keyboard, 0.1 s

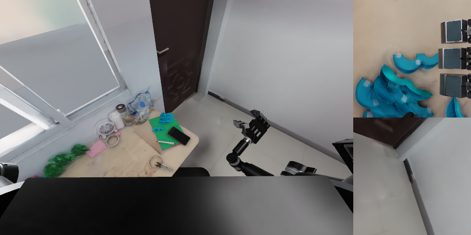R 466 723 492, -19 75 64, -97 -6 -21, 114, tips -111 -40 144, -162 -174 130, -136 -195 131, -109 -214 123. L -561 746 -177, 25 97 4, -55 18 -81, 43, tips -111 64 132, -108 112 132, -84 132 132, -62 151 125. Base. Camera 818, -1 81 59, 100 1 0

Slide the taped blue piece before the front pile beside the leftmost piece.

L> a1 f3 s10 i1 q7 x1
